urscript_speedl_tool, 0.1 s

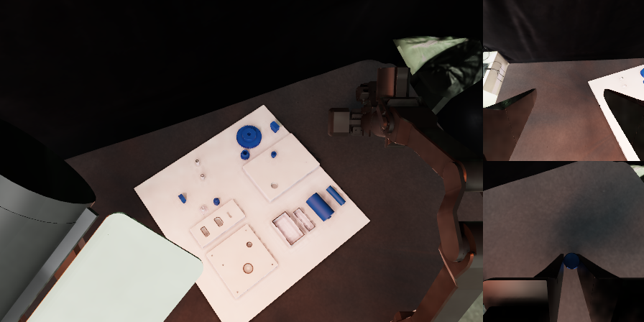R 282 731 434, 0 85 52, 100 0 0, 13. L -304 499 101, -24 67 70, 95 1 32, 86. Camera 778, 0 91 42, 100 1 0

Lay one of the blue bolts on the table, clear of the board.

speedl(in_tool([-0.002, -0.012, 0.000, 0.02, 0.00, -0.03]), a=5) # right
rq_move(235) # right
speedl(in_tool([0.000, 0.000, 0.000, 0.00, 0.00, 0.00]), a=5) # left
rq_move(0) # left
